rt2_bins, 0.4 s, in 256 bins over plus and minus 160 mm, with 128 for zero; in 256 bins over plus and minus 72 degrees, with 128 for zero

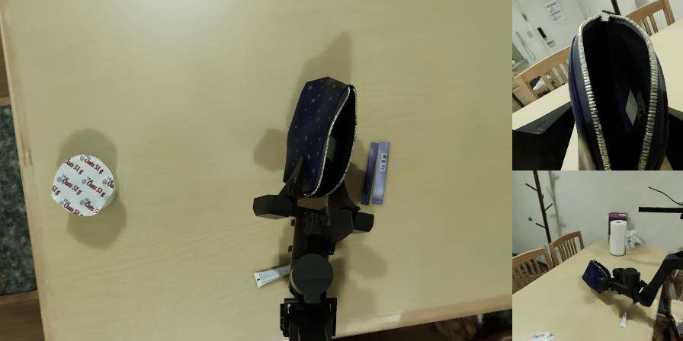R 506 -83 116, 96 -24 -14, -28 -87 -41, 55. Camera 434 18 1213, 8 0 -100, -13 -99 -1

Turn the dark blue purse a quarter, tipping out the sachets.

0 138 199 105 95 143 133 110
